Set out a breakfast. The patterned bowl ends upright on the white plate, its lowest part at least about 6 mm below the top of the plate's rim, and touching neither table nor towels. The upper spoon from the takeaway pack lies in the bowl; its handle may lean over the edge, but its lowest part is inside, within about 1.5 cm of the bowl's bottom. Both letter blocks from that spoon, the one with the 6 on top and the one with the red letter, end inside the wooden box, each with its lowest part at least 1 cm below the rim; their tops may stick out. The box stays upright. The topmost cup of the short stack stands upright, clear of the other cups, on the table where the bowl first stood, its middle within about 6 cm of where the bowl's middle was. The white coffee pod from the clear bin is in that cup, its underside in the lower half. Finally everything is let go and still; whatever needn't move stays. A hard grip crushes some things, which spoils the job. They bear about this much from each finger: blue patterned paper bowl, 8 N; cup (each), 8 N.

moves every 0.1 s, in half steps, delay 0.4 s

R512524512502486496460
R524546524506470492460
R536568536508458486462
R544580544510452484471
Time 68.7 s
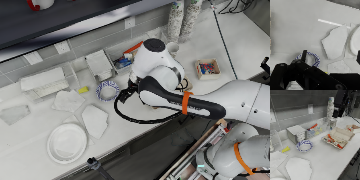C564 R495702339477597493427478436088e610626277

R544582546510450484481
R544580546512450484490
R542578548512450486500
R542578548512448486500
R542576548512448486500
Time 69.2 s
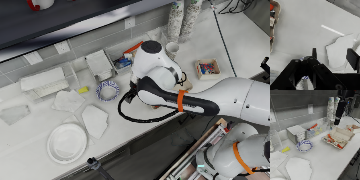C564 R500711342484598492440484422053e607626280

R542576548512448486500
R542576548512448486500
R542578548512448488500
R544578550512448488500
R544578550512448486500
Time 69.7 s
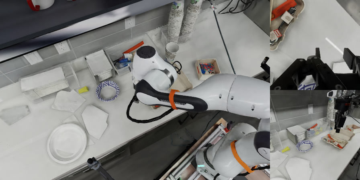C564 R507726350497600495466494406047e603626285

R544576550512448486500
R544576548512448486500
R542570546510452488500
R538562540510456488500
R532552536508462490500
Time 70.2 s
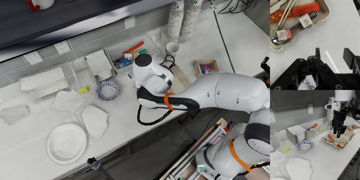C564 R514741358506600502497503400047e598627290

R522532526506474494500
R518526524506478496500
R516520522506480498500
R516520522506480498500
R516520520504484498500
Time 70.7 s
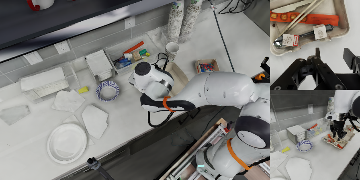C564 R521753364513599510524507403047e594628295

R516518520504484498500
R516516520504486498500
R514516518504486498500
R514516518504486498500
R512512514504490498500
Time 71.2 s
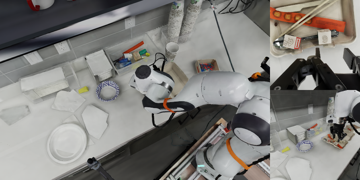C564 R523757366514598513534508406047e592628296

R510506512502492500500
R508502510
R506500510
R506498510
R506498510
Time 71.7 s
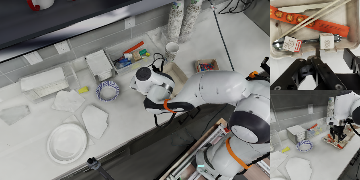C564 R524760367516598515540508409047e591629298

R506500508
R506498506
R504498502
hold
hold
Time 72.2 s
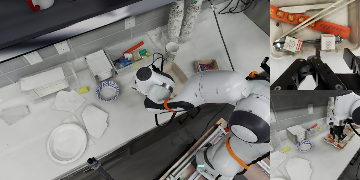C564 R524761368515598516541508409047e591629298

hold
hold
hold
hold
hold
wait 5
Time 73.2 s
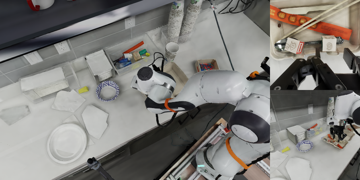C564 R525760369515598516542509410047e592629298

R502520502
R506536504
R508548506502500500500
R506552508
R504550510
R500544510
R498538510
R498534510
R498532510
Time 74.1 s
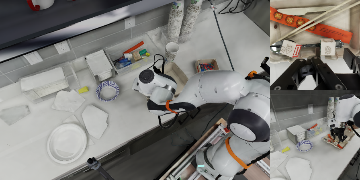C564 R527765369514597517544510411047e591629299

R498528510
R498524508
R498522508
R496518508
R496516508
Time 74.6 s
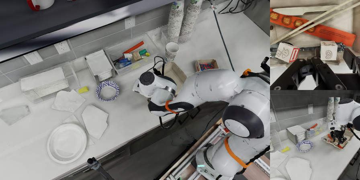C564 R528770369514597517544509411047e589630302

R496514508
R496514508
R496514508
R496512506
R496510506502502500460
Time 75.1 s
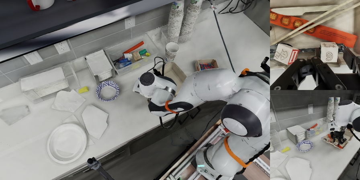C564 R528771370514597517544509411047e588631303

R494504506502500500460
R494500506500500500460
R496498504500500500466
R498498502500500500471
R500498498500500500471
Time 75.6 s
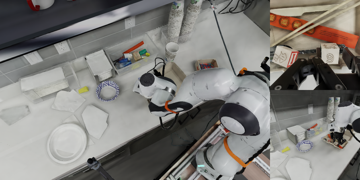C564 R528773370514597518542510410040e587631304

R502498498500500500471
hold
hold
hold
hold
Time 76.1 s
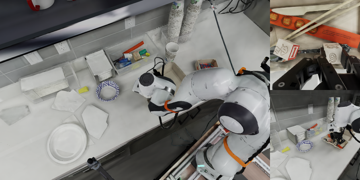C564 R527773371514597518542511410030e587632304

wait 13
R504454496
R506410496498502500490
R530382510496506502490
R550370524494508506490
R568404536494506506490
R582444542494506506490
R588478538492506504490
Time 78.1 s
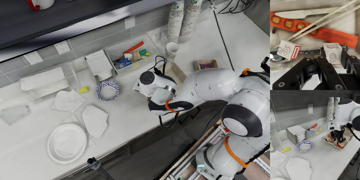C564 R528768371515597518541511409030e590630301

R562500522492502504490
R558504522492502504490
R558504528494502504490
R568502536494504506490
R550500530496502506490
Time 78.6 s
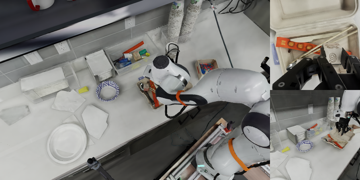C564 R542752379513598516535511407030e601627293

R552500532496502508490
R554500536498502508490
R566500542498504508490
R550500534498502508490
R552500534498502508490
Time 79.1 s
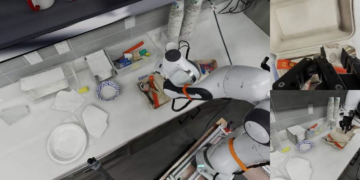C564 R555753384513598512531508405030e604626293

R554502538498502508490
R566502544498504508490
R550502536498502506490
R552500542498502506490
R554500546498502506490
